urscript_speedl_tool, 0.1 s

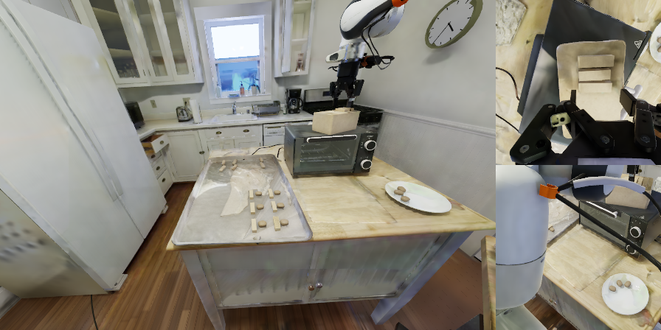R 415 112 734, 1 100 -2, 35 -3 -94, 66. Camera 428, -3 47 88, 100 7 0

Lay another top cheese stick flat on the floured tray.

speedl(in_tool([0.001, -0.001, 0.030, 0.00, 0.00, 0.00]), a=5)
rq_move(63)
